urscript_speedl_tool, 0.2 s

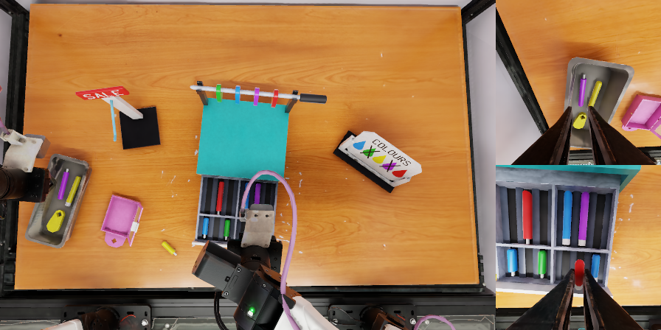R 24 668 -97, 3 95 31, 100 -1 -6, 10. L -431 682 16, -1 100 3, 99 2 -10, 20. Camera 755, 2 100 8, 100 -2 0

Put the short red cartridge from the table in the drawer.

speedl(in_tool([-0.015, 0.001, -0.001, 0.00, 0.00, 0.00]), a=5) # right
rq_move(236) # right
speedl(in_tool([0.001, 0.000, 0.030, 0.00, -0.03, 0.05]), a=5) # left
rq_move(197) # left
